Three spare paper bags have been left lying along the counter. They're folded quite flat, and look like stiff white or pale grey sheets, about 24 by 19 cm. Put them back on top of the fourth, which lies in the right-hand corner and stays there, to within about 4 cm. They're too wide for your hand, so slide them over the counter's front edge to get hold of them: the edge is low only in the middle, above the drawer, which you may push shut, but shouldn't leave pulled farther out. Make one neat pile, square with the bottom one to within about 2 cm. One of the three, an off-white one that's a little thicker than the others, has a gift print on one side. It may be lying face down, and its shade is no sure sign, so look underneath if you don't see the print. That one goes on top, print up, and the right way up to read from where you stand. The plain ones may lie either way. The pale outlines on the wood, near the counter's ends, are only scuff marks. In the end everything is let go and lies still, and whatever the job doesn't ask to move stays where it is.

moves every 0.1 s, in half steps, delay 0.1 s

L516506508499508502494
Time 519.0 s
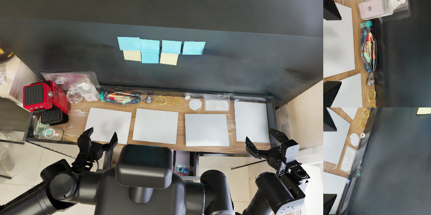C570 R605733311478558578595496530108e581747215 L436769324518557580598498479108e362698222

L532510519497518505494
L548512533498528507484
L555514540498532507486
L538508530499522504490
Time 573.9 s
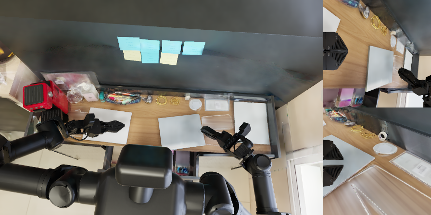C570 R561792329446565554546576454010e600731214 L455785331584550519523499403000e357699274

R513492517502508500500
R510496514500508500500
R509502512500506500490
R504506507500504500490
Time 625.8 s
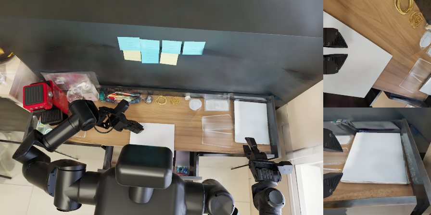C570 R613780308504571570497571429040e584711184 L477794327566575493537459417013e373734281

L460496465474472494507
L458498463474472494505
L458500463474472496507
L460500463472472497505
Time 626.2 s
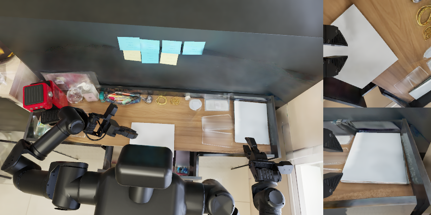C570 R613780308504571570497571429040e584711184 L470792319571570492550443435020e367731271

L459500461472474495507e470464448
L457500461472474497505e473458449
L457500461472472497507
L459502461474472496505
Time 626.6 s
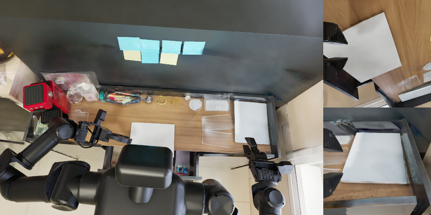C570 R613780308504571570497571429040e584711184 L462791312575566493558429459027e361723260

L460502456472472495506
L460500456472474495505
L462504462474476496506
L466506469479478497505
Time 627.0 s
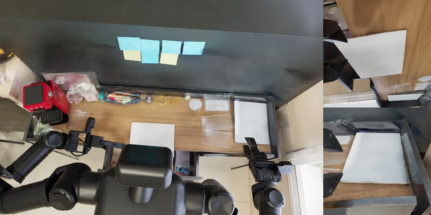C570 R613780308504571570497571429040e584711184 L455790304579561495560422485034e359718248

L476506477485484498500
L487514489491492498500
L495520497
L498520500
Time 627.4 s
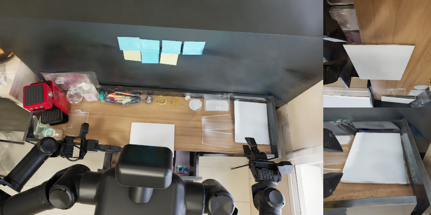C570 R613780308504571570497571429040e584711184 L451793300580560497560420498038e360718241

L500516502
L500514502
L500514500
L499514502
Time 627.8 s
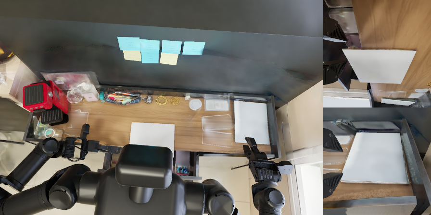C570 R613780308504571570497571429040e584711184 L451796300580560497560420498038e361719242

L499510502
L500504502
hold
hold
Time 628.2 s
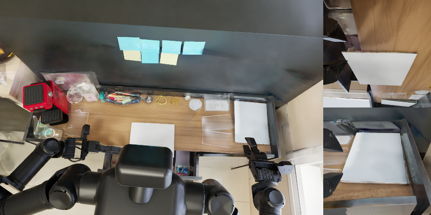C570 R613780308504571570497571429040e584711184 L451798300580560497560420498038e361720242

hold
L511508501
L521518501
L532528498
L539534499500502500500
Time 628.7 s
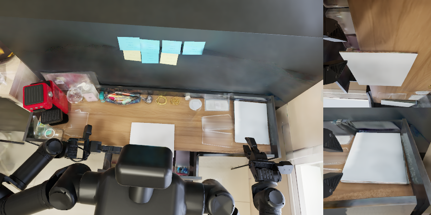C570 R613780308504571570497571429040e584711184 L454800300580560497560420498038e362722243

L541526498
L541518498
L541510498
L539506499
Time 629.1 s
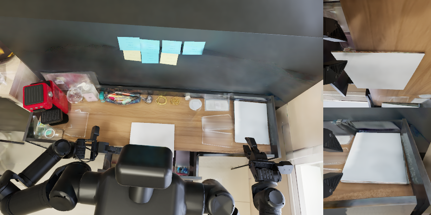C570 R613780308504571570497571429040e584711184 L461805299580560496560420498038e364728245

L533502500500502500490
L527498500500502500490
L515494500500500498474
L506492499500500498479
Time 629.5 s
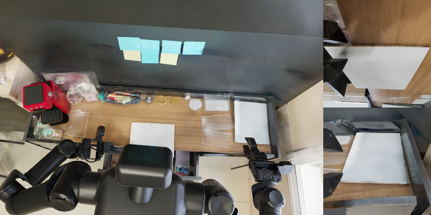C570 R613780308504571570497571429040e584711184 L467806299580560496560420497028e366732246

L502494500500500500483
L498498499500500502487
L498492499499500496480
L498486499498500492480
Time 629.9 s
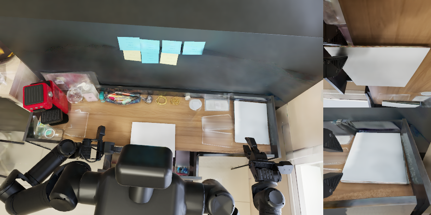C570 R613780308504571570497571429040e584711184 L468804299581559496558419497020e366731246

L498474499499500480481
L498464499498500468483
L495464497498500466486
L494464500498500466489
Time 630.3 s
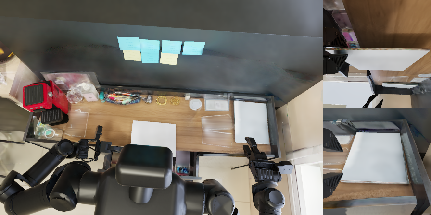C570 R613780308504571570497571429040e584711184 L469796299591542495542409498011e366731245

L496470499497500472492
L496478501497500480494
L498490500500500490500
hold
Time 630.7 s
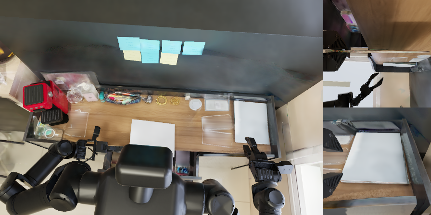C570 R613780308504571570497571429040e584711184 L468790299597525495525403499004e367732245

hold
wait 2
L501496506500492498497
L503494512501482496497
L506492515503472495497
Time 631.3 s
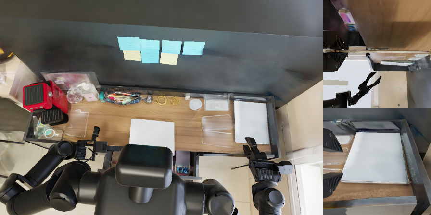C570 R613780308504571570497571429040e584711184 L468790300597523499523403499004e368733243

L507490519503468495497
L507488519502466493497
L505488521502464493497
L505488519503464495497
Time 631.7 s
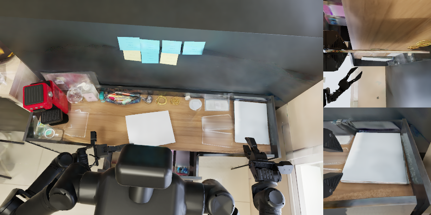C570 R613780308504571570497571429040e584711184 L469788305596519523519402502004e372733229

L505488519503466495497
L505488519502466493497
L507488521502464493497
L509488518502464493497
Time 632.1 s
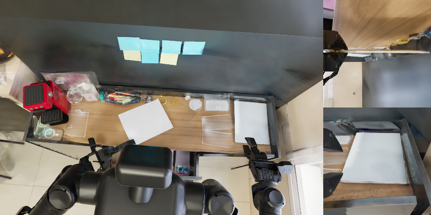C570 R613780308504571570497571429040e584711184 L470785311587514547514401503004e382734215

L509486518502466493497
L507488521503466495497
L507488521505464495497
L507486521504464493497
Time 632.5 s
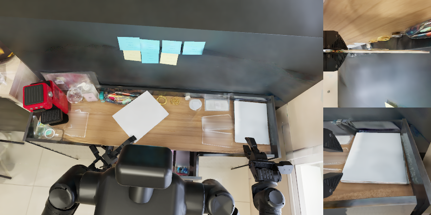C570 R613780308504571570497571429040e584711184 L471783316570509571510400503004e398735203

L507486521502466491497e557502473
L507486521502466493497e549504483
L510488516502468493497
L508494508500480494497
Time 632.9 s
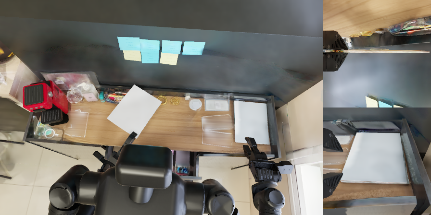C570 R613780308504571570497571429040e584711184 L472780321553504585505400502004e409736198

L506496509501484496497e509510504
L503496512503482497497e504514509
L511492510503482495497
L506494509501486498497
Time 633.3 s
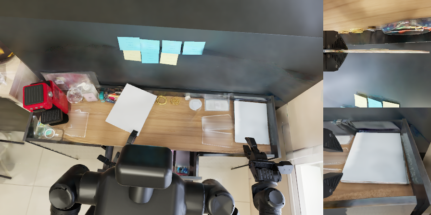C570 R613780308504571570497571429040e584711184 L472779323541502591502400501004e415738197

L504494509501486498497e511514510
L503494512501482498497e508520515
L510496506501490496497
L507498502
